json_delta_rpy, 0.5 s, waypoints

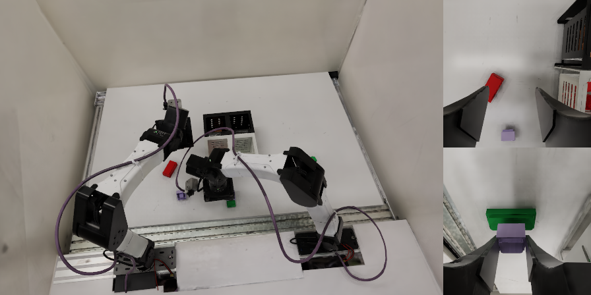R 188 7 46, 0 0 -100, 100 1 0, 31. L 361 170 166, 69 3 -72, 4 -100 -1, 61. Camera -184 49 966, 53 -3 -85, -10 -100 -2

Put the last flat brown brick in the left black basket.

{"right": {"position": {"x": -0.9, "y": 0.9, "z": -5.8}, "rotation": {"roll": -0.2, "pitch": 0.2, "yaw": -0.6}, "grip": 0.23}, "left": {"rotation": {"roll": -0.1, "pitch": -0.1, "yaw": 0.0}, "grip": 0.72}}
